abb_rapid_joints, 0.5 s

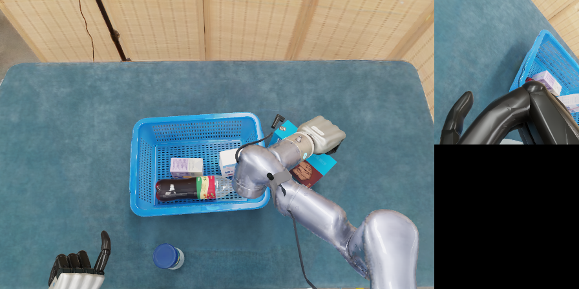R joints 79 -103 55 -54 21 96 -80, 510 -235 139, 27 27 -92, 70 -72 0, 82, tips -39 79 126, -49 146 130, -45 78 79, -57 79 65, -69 78 49. L joints -3 -91 10 -87 122 103 81, 253 247 193, 76 -3 -65, 46 -69 56, 84, tips 19 77 132, 33 148 137, 36 77 86, 48 79 70, 62 79 57. Camera 214 -17 842, 39 1 -92, 2 -100 0
T_ROB_R: MoveAbsJ [79.0,-103.2,55.4,-54.2,20.7,95.6,-80.1], vmax, fine, tool0;
T_ROB_R: g_MoveTo 81.9;
T_ROB_R: Set_thumb [-39.3,78.5,125.7];
T_ROB_R: Set_index [-49.1,145.7,129.6];
T_ROB_R: Set_middle [-44.8,78.0,79.2];
T_ROB_R: Set_ring [-56.9,78.9,64.6];
T_ROB_R: Set_little [-68.9,78.4,49.4];
T_ROB_L: MoveAbsJ [-2.9,-91.0,10.4,-86.6,122.1,102.9,81.2], vmax, fine, tool0;
T_ROB_L: g_MoveTo 84.1;
T_ROB_L: Set_thumb [19.3,77.4,132.4];
T_ROB_L: Set_index [32.6,148.2,137.0];
T_ROB_L: Set_middle [35.6,77.4,86.1];
T_ROB_L: Set_ring [47.7,78.7,70.0];
T_ROB_L: Set_little [62.1,79.2,57.2];

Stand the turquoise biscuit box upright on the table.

T_ROB_R: MoveAbsJ [79.3,-105.8,54.5,-50.4,19.7,93.2,-79.1], vmax, fine, tool0;
T_ROB_R: g_MoveTo 20.6;
T_ROB_R: Set_thumb [-33.9,88.8,114.8];
T_ROB_R: Set_index [-50.4,129.2,129.9];
T_ROB_L: g_MoveTo 90.1;
T_ROB_L: Set_thumb [19.1,78.1,132.0];
T_ROB_L: Set_index [32.6,147.9,137.1];
